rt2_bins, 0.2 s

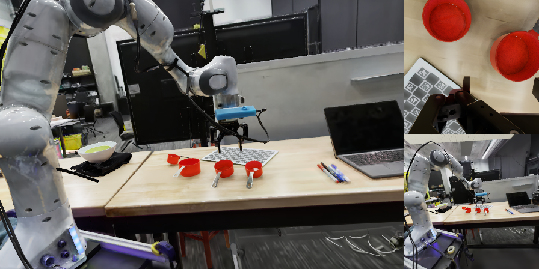R 521 -329 84, 1 3 -100, -47 88 2, 78. Camera -373 -599 386, 90 38 -23, 36 -93 -12

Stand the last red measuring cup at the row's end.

0 133 146 129 128 128 156 32
